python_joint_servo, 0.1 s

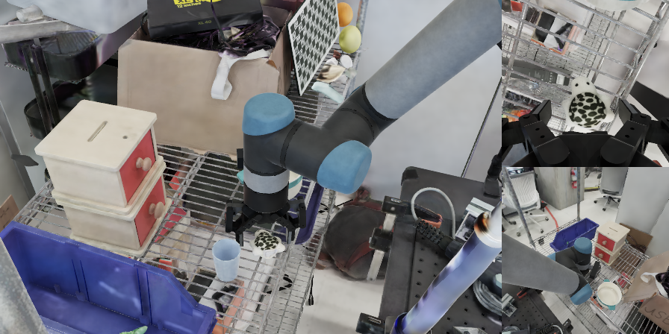R joints -194 -56 114 -148 -90 51, 561 0 19, 0 0 -100, -91 -42 0, 80. Camera 370 570 741, 27 -69 -67, -93 -36 0
arm.servo_j([-3.383, -0.974, 1.990, -2.587, -1.569, 0.892])
arm.gripper.move(0.080)

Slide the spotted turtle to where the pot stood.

arm.servo_j([-3.382, -0.969, 1.993, -2.594, -1.569, 0.893])
arm.gripper.move(0.064)
